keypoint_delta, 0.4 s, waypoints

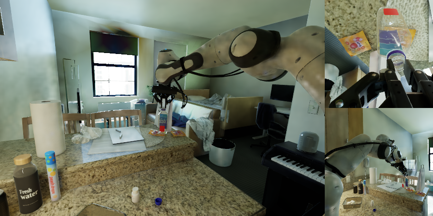R 13 182 985, 0 92 40, -100 -3 7, 22. Camera 539, 1 19 98, 100 -3 0

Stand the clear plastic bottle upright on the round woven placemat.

R475529515483501494527504490
